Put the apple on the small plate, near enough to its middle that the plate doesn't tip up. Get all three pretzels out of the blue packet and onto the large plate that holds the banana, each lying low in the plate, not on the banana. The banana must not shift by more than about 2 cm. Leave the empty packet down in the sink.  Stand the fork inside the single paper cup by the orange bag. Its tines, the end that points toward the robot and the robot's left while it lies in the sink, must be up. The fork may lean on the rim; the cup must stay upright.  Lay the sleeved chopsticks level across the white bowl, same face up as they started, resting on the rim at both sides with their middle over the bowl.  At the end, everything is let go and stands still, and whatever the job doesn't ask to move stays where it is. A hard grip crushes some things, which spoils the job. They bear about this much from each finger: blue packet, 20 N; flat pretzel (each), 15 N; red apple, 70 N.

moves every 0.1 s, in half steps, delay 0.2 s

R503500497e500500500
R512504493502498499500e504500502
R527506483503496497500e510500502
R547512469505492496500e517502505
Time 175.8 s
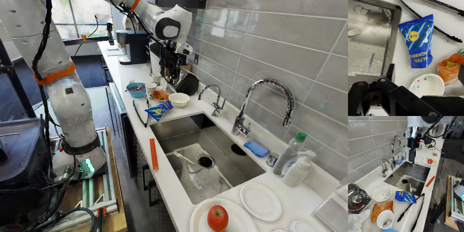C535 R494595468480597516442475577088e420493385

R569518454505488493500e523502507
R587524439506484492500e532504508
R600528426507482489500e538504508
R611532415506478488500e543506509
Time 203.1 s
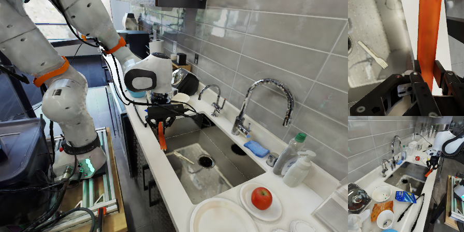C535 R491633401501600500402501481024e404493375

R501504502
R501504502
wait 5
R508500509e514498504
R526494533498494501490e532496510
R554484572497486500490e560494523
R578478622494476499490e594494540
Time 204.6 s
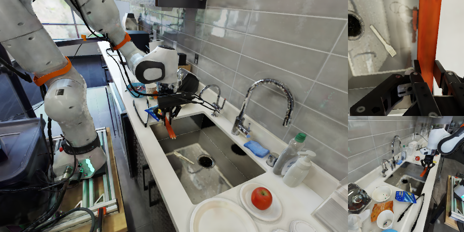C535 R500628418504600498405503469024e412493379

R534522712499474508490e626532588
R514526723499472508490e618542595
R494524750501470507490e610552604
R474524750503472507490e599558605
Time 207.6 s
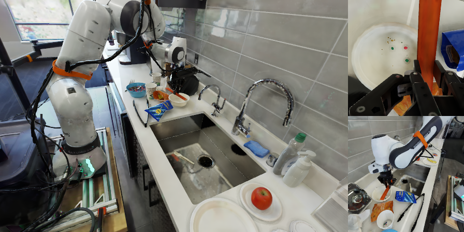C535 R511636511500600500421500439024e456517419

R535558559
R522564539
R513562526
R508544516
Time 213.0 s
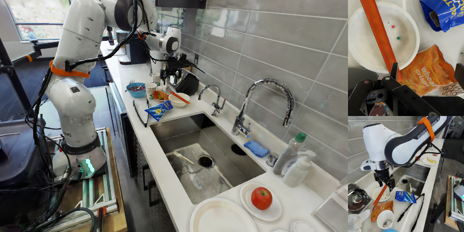C535 R499625517495600501406496466080e449513420

R474532446520544538500e508480460
R478528441520552538500e505474452
R483524434522558536500e498470447
R487520430521564535500e493466444
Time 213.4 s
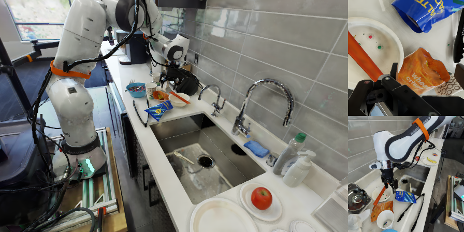C535 R495631512474596511404476486080e452513416

R495518424521568532500e490466444
R501518419518570529500e486464445
R506518415513570526500e481466445
R511518412510568522500e480468450
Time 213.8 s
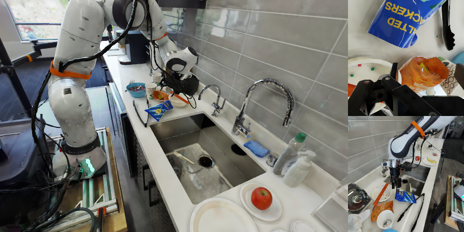C535 R493635504460586532412454514080e454510410

R512518413507564518500e478468454
R513516417504560515500e476472461
R512516423500550510500e475474466
R508512434498540504500e476476473
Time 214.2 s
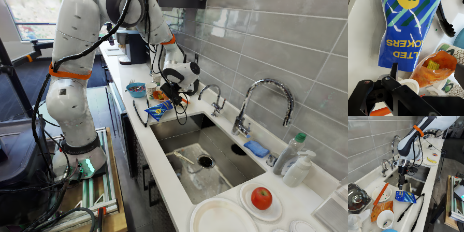C535 R495638494461576552431438538080e455508403

R505506449497528500500e476480481
R502502465496516495500e479484486
R503498475497508493500
R503498482497504493500
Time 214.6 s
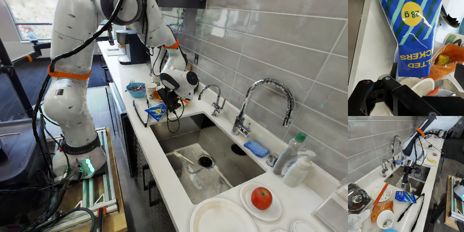C535 R496640487467572561445433550080e454506400

R505498483497502493500
R506500482497502493500
R506500482497502493500
R505500483497500493500
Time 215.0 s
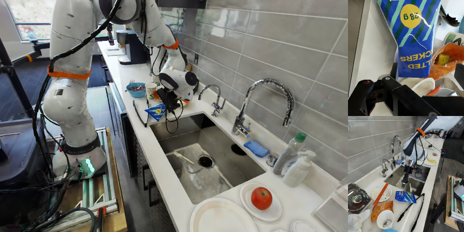C535 R496640486468573561446433551080e453505399

R501498489
R499498493
hold
hold
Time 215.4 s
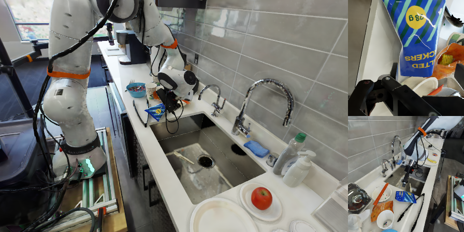C535 R497640484471574560444436552080e452505399

hold
R500502503
R500502503
R501502502
R501502502
R501502502
R501502502
R501502502
R500518516509500508500
R498534530520498515500
R493546542520498515500
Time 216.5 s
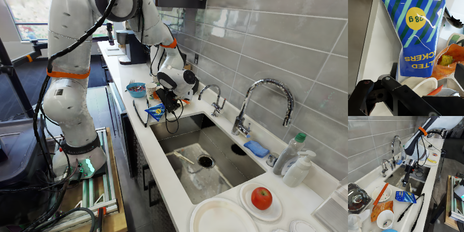C535 R496640484471575560443436552080e452505399

R494550549519496513500
R497540544513498510500
R497530544512498508500
R499522540508500506500
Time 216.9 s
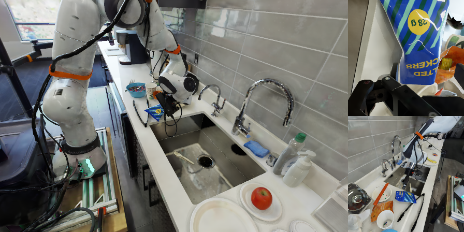C535 R494645487468570564446431548080e457508400

R501518536507500505500
R500518531505500503500
R501518527
R501520527
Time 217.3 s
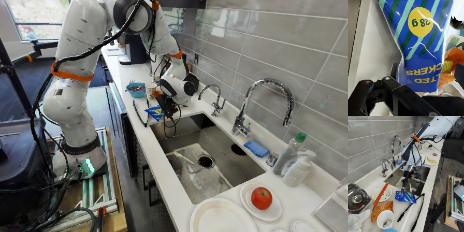C535 R493649491465567565447429546080e461511402

R503522526
R503524526
R503520523
R505516519
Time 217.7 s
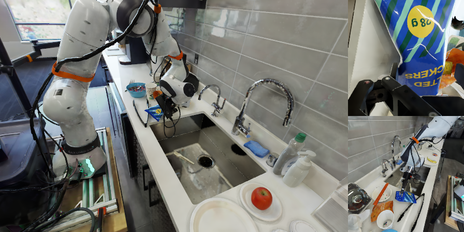C535 R492650492465566566447428545080e463513403

R505512516
R506510513
R506508511
R503508507
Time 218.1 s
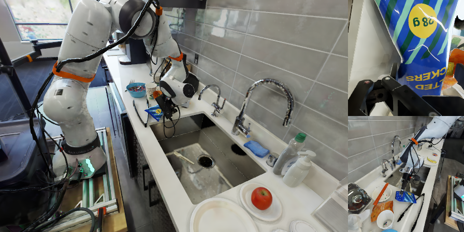C535 R492651494465566566447428544080e464514404

R503504503
hold
hold
hold
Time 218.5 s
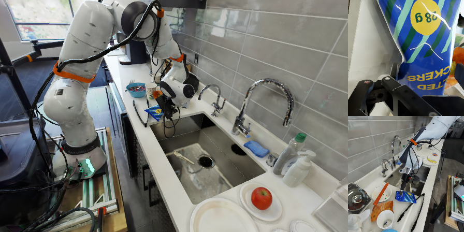C535 R492653495465566567448427544080e465515405

hold
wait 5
R499498498500500500483
R499498498500500500483
R499496498500500500487
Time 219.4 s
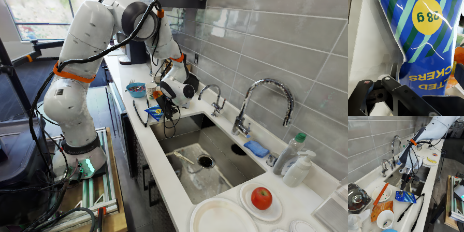C535 R493653495465566567448427545078e465516405

hold
hold
R499496498
R499496498
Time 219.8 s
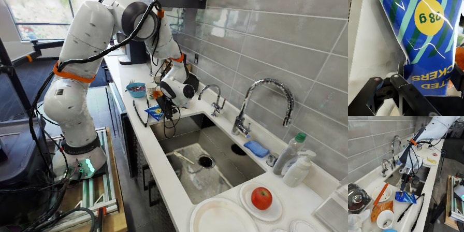C535 R493653495465566567448427545064e464515405

R499496498
R499478498
R499460498
R498422491
R496390483
R498366468
R498356453497500505500
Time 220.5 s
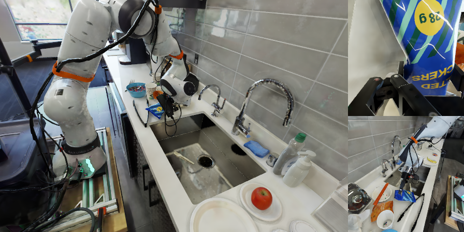C535 R494647496467566567446428544064e461513403

R495396453494500505500
R489440458494498505500
R482480468492498506500
R481502477494498508500
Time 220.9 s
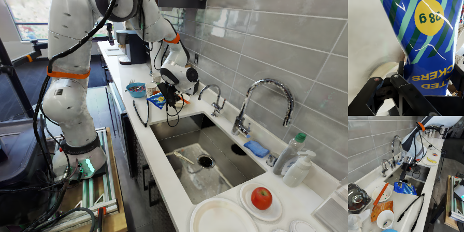C535 R497628494468565569446428543064e451504399

R483510483495498509500
R487508484495498509500
R493504488495498507500
R498500494
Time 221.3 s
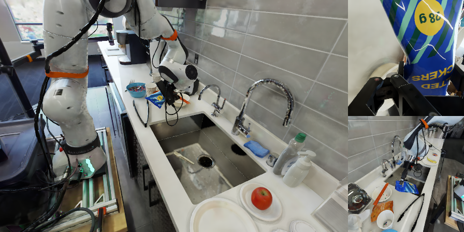C535 R495627491467566568446428544064e447502397

hold
R499498506
R499498506
R502498506
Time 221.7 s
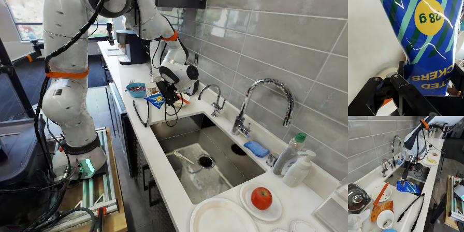C535 R494628490465567566448428545064e448502397

R504498505
R505500503
R504500502
R504500502
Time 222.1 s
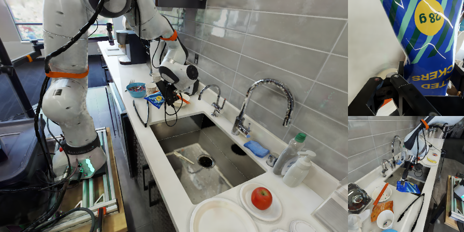C535 R494627490465566566448428545064e448502397

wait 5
R509502472494504499500
R517502442490508498500
R522502420485512497500
R526500402482514494500
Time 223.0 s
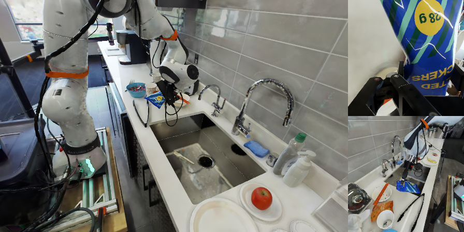C535 R495627489466567566448428546064e447502396

R521496393479516494500
R518494395479514494500
R515494395481514492500
R514496396481514492500
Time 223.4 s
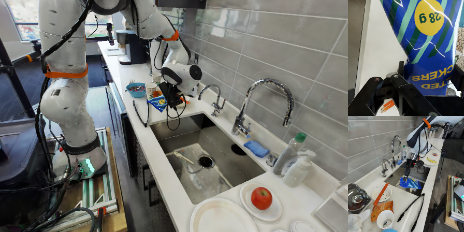C535 R500628477469572563451432554064e445500394

R515498395481514492500
R515498395481514492500
R516498396481514492500
R516498396482514494500
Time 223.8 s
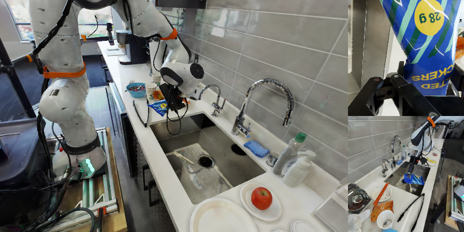C535 R504628464474578558453438562064e441498390

R516498396484514493500
R518500398484514493500
R518500398484514493500
R516500399484514493500
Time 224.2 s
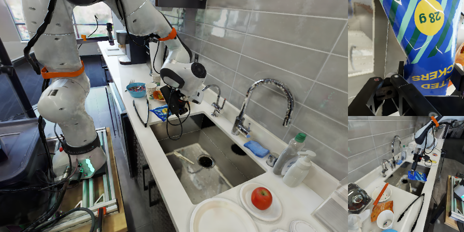C535 R508629449479582553456444570064e437496388

R517498401484512493500
R517498401484512493500
R517498401484512493500
R517498404484512493500
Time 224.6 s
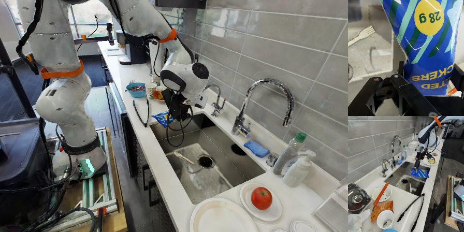C535 R512630435483587547459450577064e435495385

R517498404485512494500
R517498404485512494500
R517498404485512494500
R518500405484512493500
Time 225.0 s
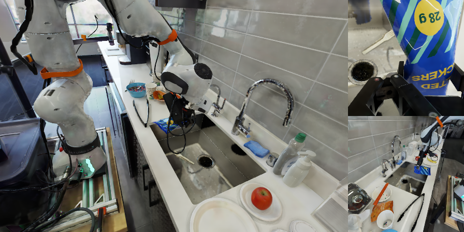C535 R516630421487590541463457582064e434495383

R517500406484512493500
R518500408484512493500
R517498406487512493500
R518498408487512493500
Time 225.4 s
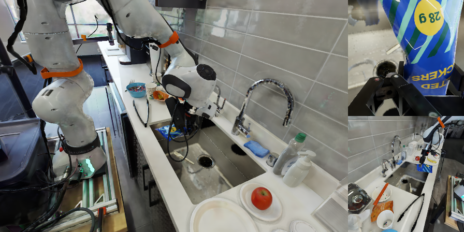C535 R520631407490593534467465587064e434495381

R520498407487512493500
R522498407485512494500
R524500409485512494500
R528500410485512494500
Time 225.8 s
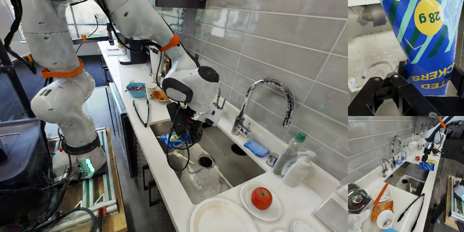C535 R523632392494596528471472592064e434495379

R531502411485510494500
R532504409485510494500
R533506411486510496500
R535510410486510496500
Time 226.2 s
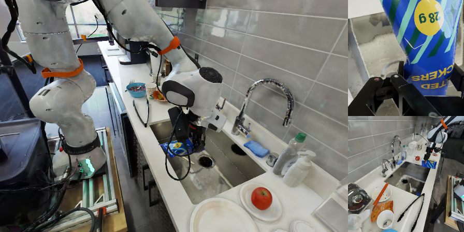C535 R526631378497598520476480595064e435495377

R536510409486510496500
R536512409486510496500
R536512409486510496500
R538512407486510496500
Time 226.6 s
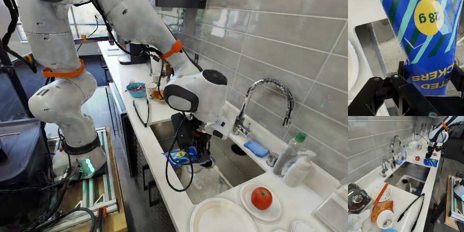C535 R530631365500599513481487597064e437495375

R538514407486510496500
R538514407489508496500
R538518407489508496500
R538520407492506496500
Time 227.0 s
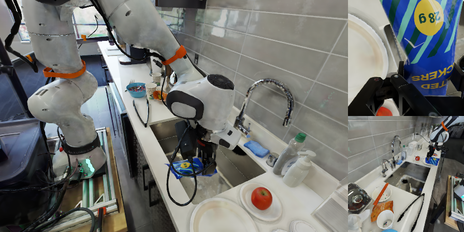C535 R533632351502600506486494599064e440497373

R538522407493504498500
R539524409493502498500
R539524412
R535524420497494497500
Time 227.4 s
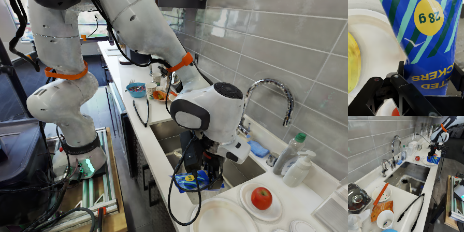C535 R537633338503600502492498600064e445499370

R533524432499494498500
R525518454499494498500
R523516465502494499500
R521514472502492499500
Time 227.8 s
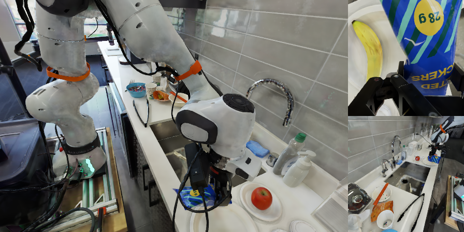C535 R540636326503600500493500600064e451502367

R519512472502492499500
R515510475503494497500
R514510479503494497500
R513510481504494499500
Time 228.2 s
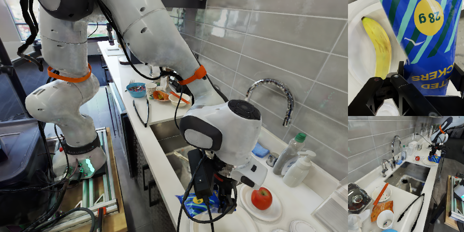C535 R542637322503600499493501600064e454504365

R513510481504494499500
R515510483504494499500
R511508488504496499500
R509506495504496499500
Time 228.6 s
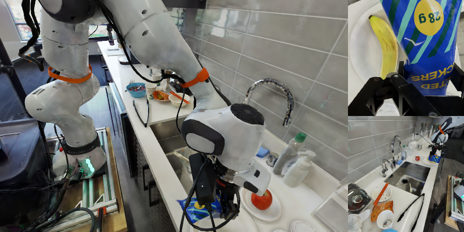C535 R543638319503600499492502600064e455505364

R507506499504494499500
R507504502504494499500
R505504503504494499500
R505504503504494499500
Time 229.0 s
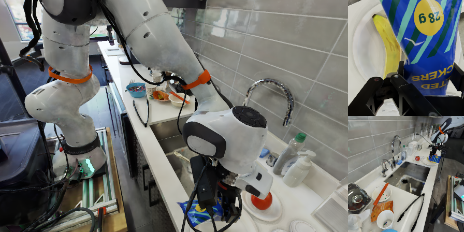C535 R544638317503600498492502600064e456505363

R505504503504496499500
R504502502
R503502503
hold
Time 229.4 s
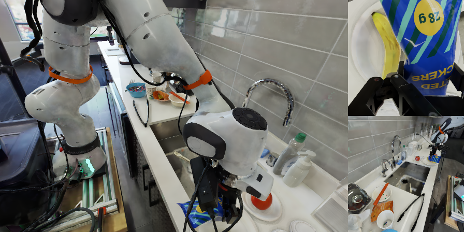C535 R544639317504600500491500600064e456506363

hold
hold
hold
hold
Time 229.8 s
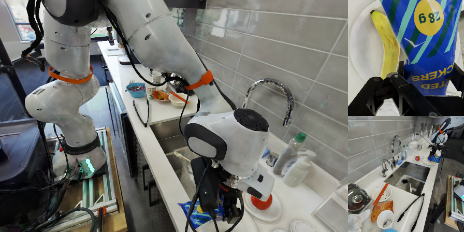C535 R545639318504600501490500600064e457506363

hold
R506514501498500517500
R516532500497500534500
R526540497493500545500
R536548491489502550500
R536542484488502546500
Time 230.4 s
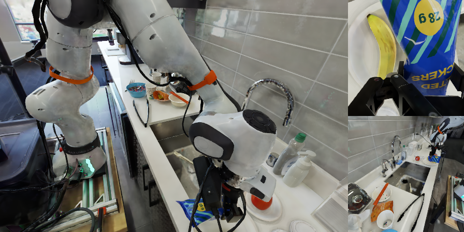C535 R544640319495600503489497599064e460508364

R532534479487504544500
R521522475486504537500
R513512474487504531500
R501508476486504524500
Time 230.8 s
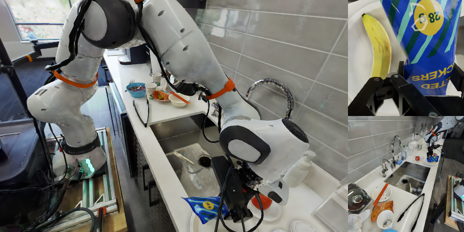C535 R547645321473596501489495599064e472518364

R492504478488502520500
R486502480488502520500
R483500483490502519500
R483500483487504519500
